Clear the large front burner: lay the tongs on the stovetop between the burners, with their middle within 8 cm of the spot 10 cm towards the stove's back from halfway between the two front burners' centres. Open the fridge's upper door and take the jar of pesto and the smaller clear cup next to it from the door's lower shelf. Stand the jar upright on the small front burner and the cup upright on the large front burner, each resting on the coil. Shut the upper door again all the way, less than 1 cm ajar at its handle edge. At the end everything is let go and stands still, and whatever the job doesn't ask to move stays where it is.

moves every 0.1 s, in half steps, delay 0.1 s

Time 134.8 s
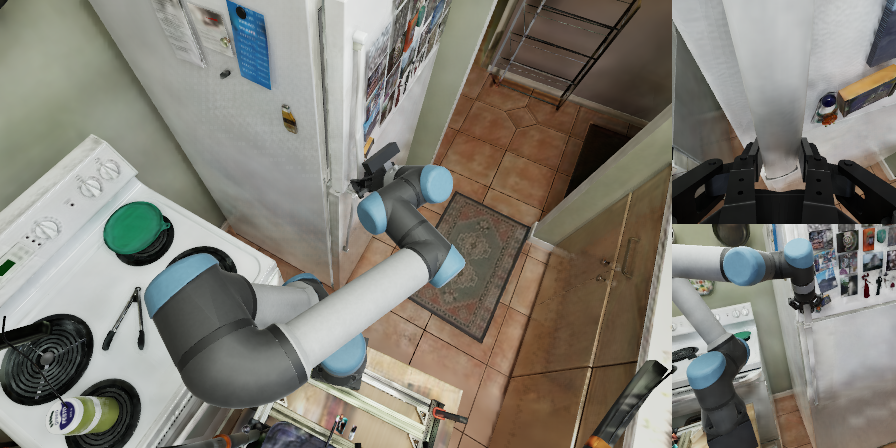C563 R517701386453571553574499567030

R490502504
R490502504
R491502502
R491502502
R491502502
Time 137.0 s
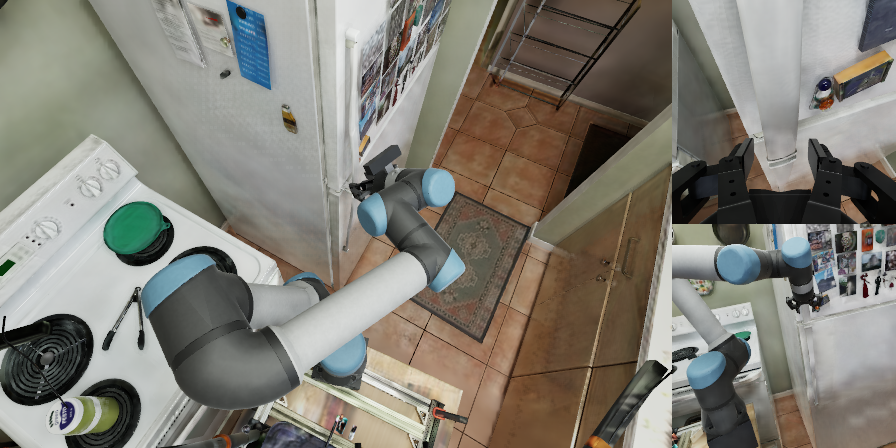C563 R518700383453571553575501566048

R517472483
R515464487
R515458487
R514454488
R514452488
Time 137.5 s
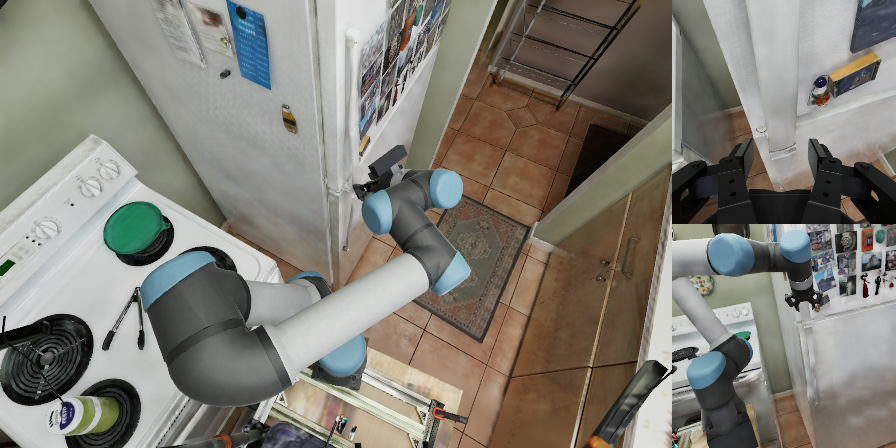C563 R520696381453571553575501566048

R514454488
R511466491
R508478493
R505486496
R504492499
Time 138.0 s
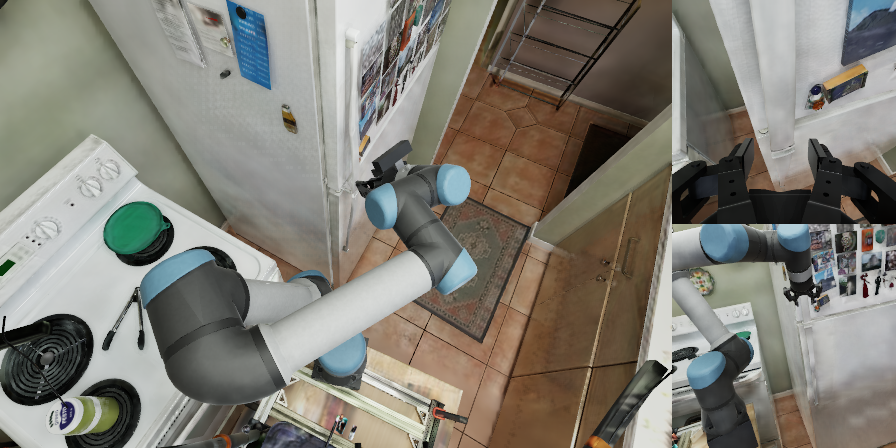C563 R522691379453571553575501566048

R503496500
R503498500
hold
hold
hold
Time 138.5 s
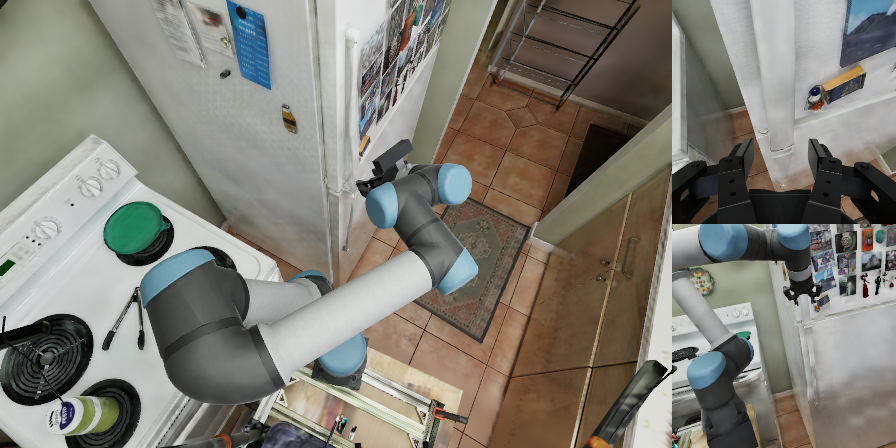C563 R522690379453571553575500566048

hold
hold
hold
hold
hold
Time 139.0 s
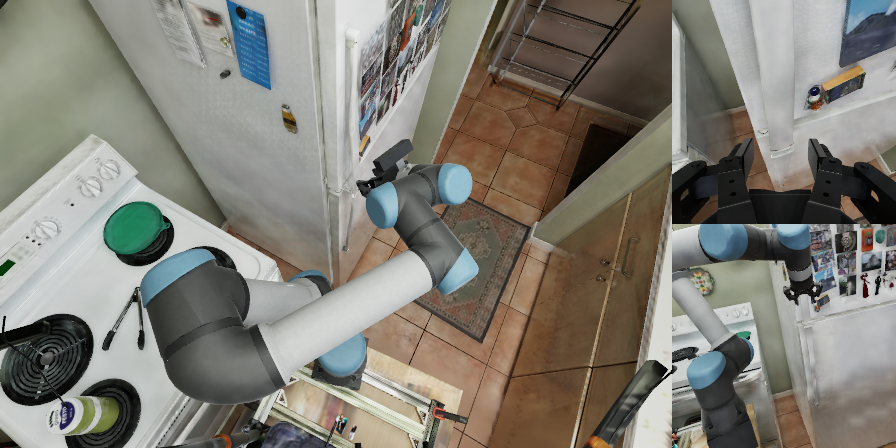C563 R522690379453571553575500566048

hold
hold
hold
hold
hold
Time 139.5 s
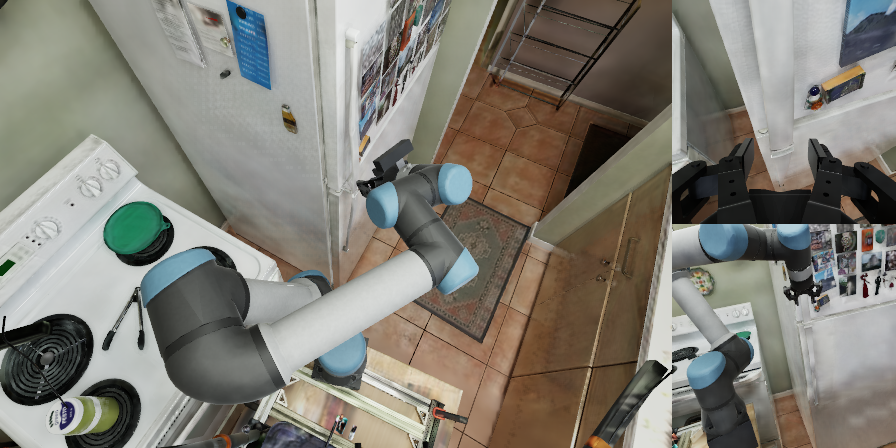C563 R522690379453571553575500566048

done
